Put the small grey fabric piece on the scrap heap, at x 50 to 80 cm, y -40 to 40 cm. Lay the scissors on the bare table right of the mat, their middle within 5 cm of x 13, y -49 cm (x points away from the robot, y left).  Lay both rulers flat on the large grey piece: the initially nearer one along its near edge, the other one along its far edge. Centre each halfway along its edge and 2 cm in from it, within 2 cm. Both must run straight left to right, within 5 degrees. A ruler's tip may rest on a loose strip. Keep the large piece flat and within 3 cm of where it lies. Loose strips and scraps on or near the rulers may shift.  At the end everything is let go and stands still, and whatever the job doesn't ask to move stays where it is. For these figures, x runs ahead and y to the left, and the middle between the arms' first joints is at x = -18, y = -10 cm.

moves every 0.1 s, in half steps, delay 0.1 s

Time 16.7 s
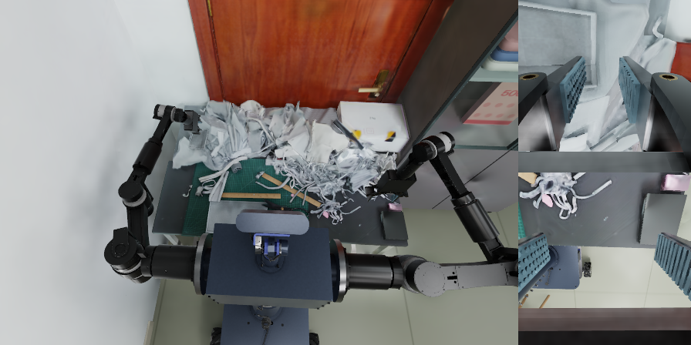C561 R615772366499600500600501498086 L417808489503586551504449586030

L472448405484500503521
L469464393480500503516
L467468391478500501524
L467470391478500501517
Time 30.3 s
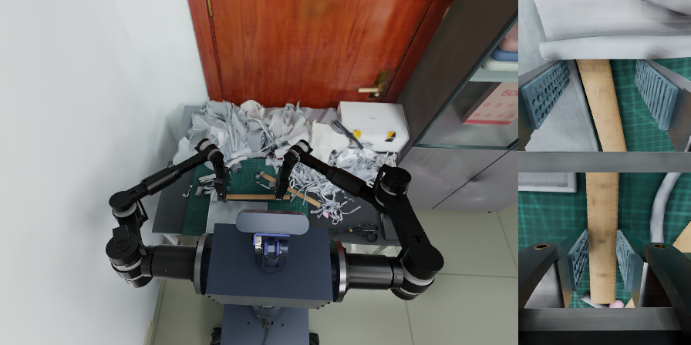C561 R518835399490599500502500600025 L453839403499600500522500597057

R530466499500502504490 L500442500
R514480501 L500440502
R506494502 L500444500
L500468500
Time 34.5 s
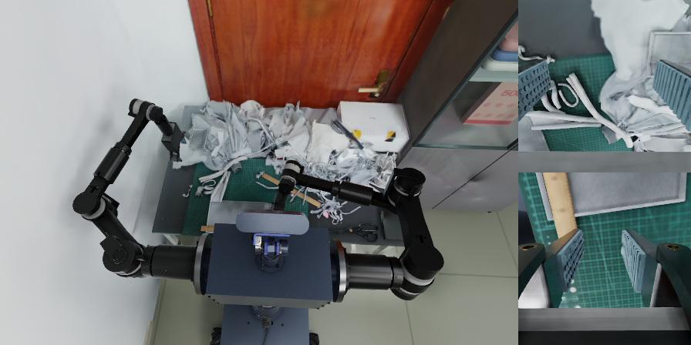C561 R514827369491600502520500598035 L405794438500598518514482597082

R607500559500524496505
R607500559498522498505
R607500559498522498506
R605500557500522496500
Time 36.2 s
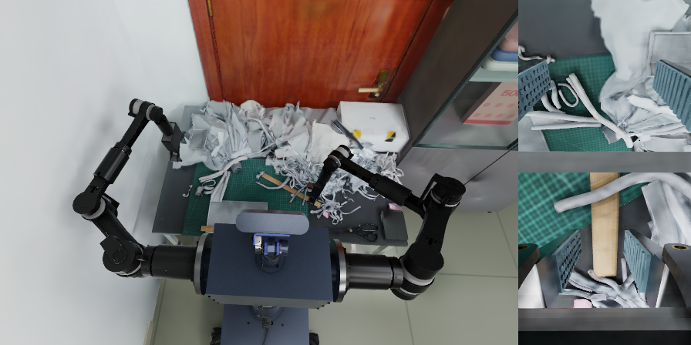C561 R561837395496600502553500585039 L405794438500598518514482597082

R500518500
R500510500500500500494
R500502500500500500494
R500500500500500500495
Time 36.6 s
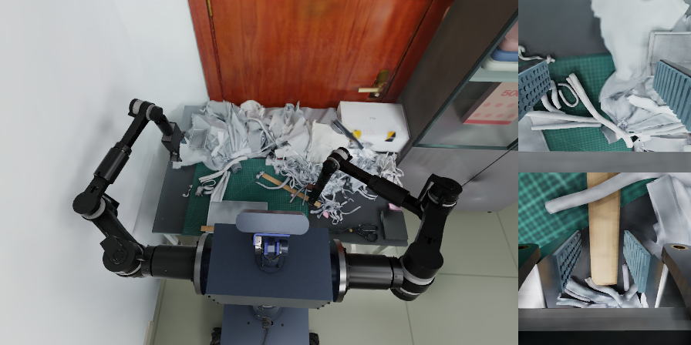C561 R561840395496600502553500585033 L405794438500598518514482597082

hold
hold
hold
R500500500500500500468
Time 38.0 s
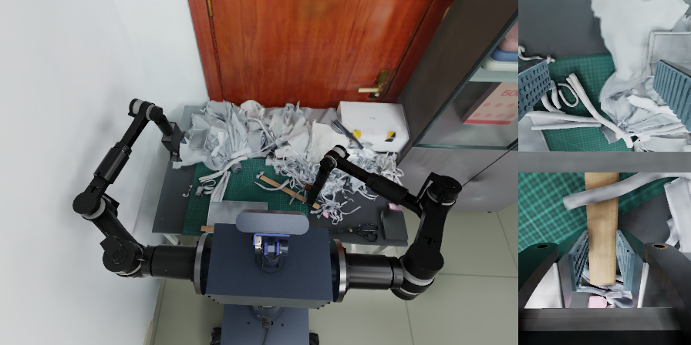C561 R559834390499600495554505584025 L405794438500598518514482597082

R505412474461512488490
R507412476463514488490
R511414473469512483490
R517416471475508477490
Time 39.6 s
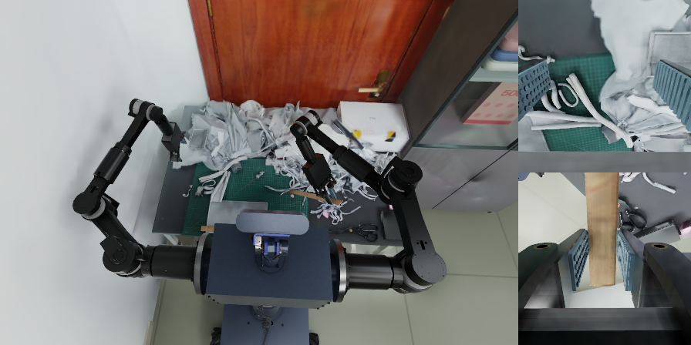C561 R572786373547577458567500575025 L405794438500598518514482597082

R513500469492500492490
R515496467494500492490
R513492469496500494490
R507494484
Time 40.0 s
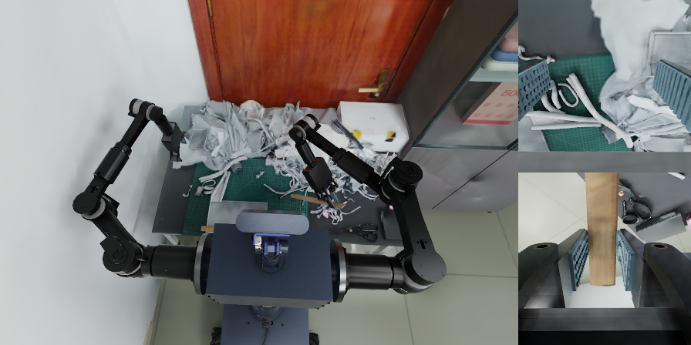C561 R575785367551573455567499574025 L405794438500598518514482597082

R502498496
hold
hold
R478506509505488514490
R457512516511476528490
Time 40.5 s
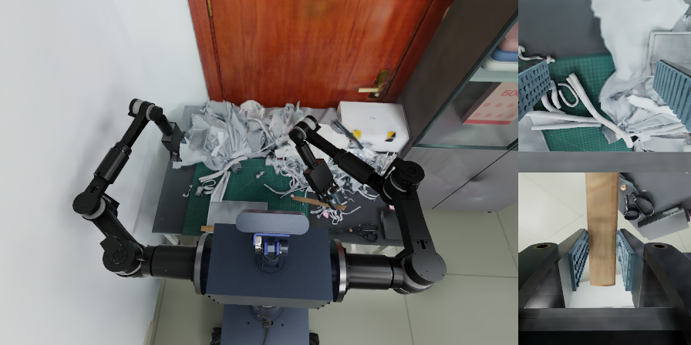C561 R573785366550575457564502577025 L405794438500598518514482597082

R429524525516470537490
R407534530518464541490
R399546531516470537490
R397554529513474531490
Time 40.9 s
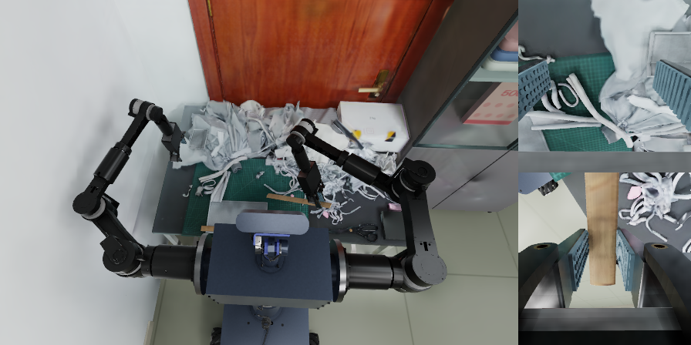C561 R555792372534591477542507590025 L405794438500598518514482597082

R399558527513474529490
R399558527513474529490
R399562525511478526490
R401564523509482522490
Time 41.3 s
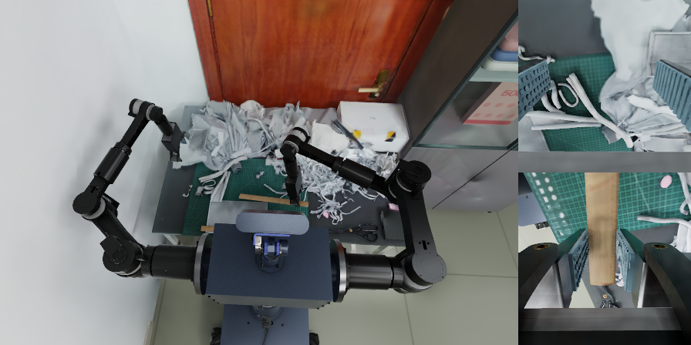C561 R533805378516598491523505597025 L405794438500598518514482597082

R403568523507484520490
R405570520507486518490
R403570519507486518490
R403570519507486518490
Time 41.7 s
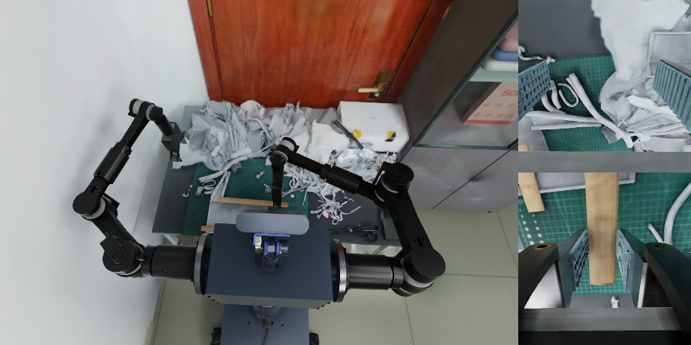C561 R512820383503600497511502599025 L405794438500598518514482597082

R425568514505490512490
R444566509502492508490
R470554503502496506490
R492544498
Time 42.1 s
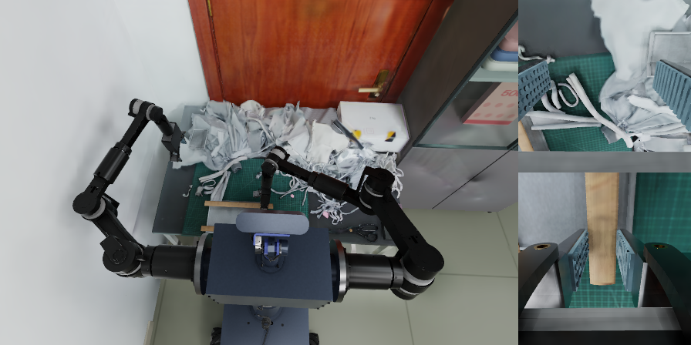C561 R500832386496600500505500600025 L405794438500598518514482597082

R500530504
R500518508
R500508504
hold
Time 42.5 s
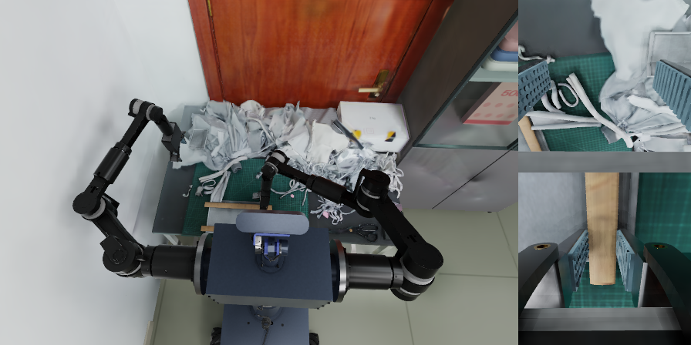C561 R500838387495600500506500600025 L405794438500598518514482597082

R500500500500498500514
R498500500500500500512
R500500500500500500511
R500500500500500500505
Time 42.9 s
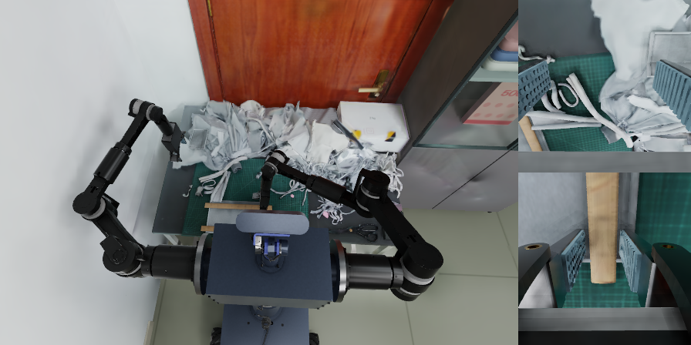C561 R500838386495600500505500600033 L405794438500598518514482597082

hold
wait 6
R502476500
R502452500
R528434499500502498510
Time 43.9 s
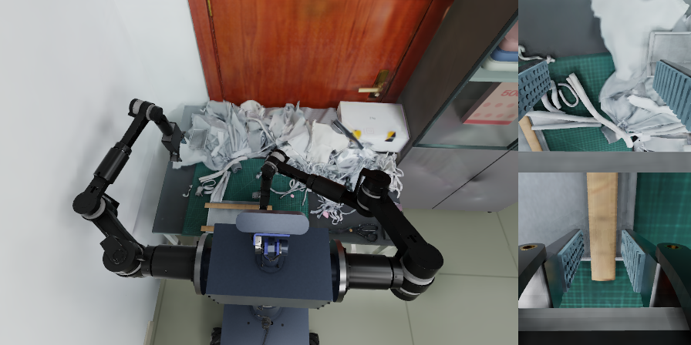C561 R500835387495600500505500600034 L405794438500598518514482597082

R554424496500506498510
R580436496500508498520
R598448495500510496515
R602454495500512496522
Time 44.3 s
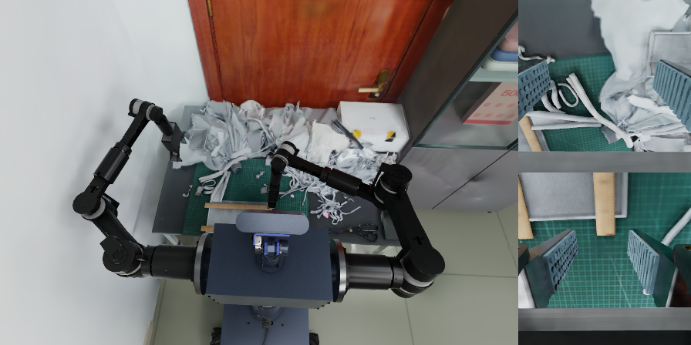C561 R515819385497600500511500599054 L405794438500598518514482597082

R602454495500510496515
R602456495500510496522
R596456496500512496515
R570466495500508498515
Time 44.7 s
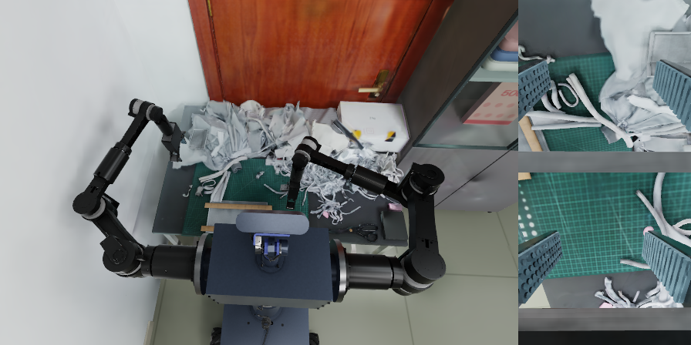C561 R536810383500600500518500598077 L405794438500598518514482597082

R550478500500506498508
R526490499500504500505
R506498500
hold
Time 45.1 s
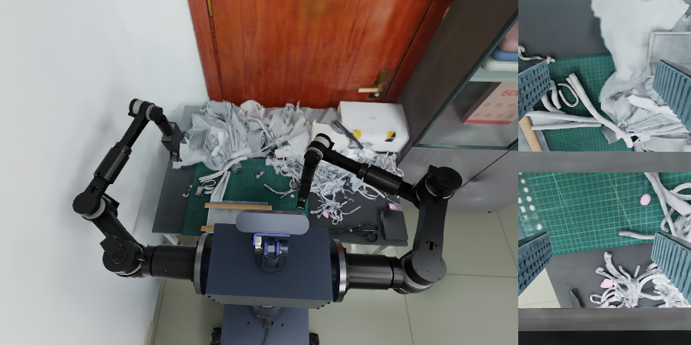C561 R542807382501600500521500598082 L405794438500598518514482597082

hold
hold
hold
hold
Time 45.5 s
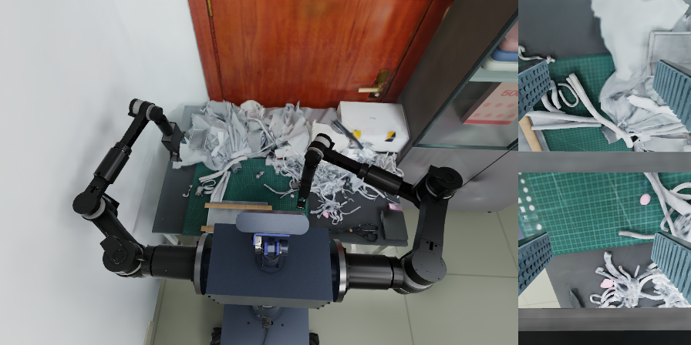C561 R543807382501600500521500598082 L405794438500598518514482597082

hold
hold
hold
hold
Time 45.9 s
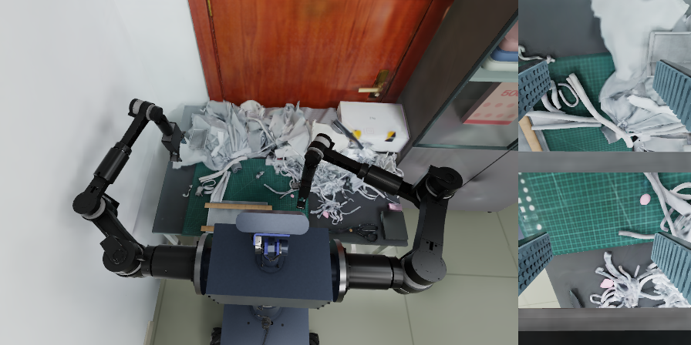C561 R543807382501600500521500598082 L405794438500598518514482597082

hold
hold
hold
hold
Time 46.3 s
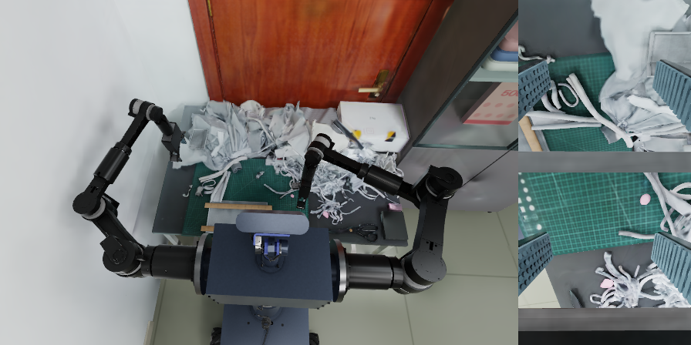C561 R543807382501600500521500598082 L405794438500598518514482597082

done
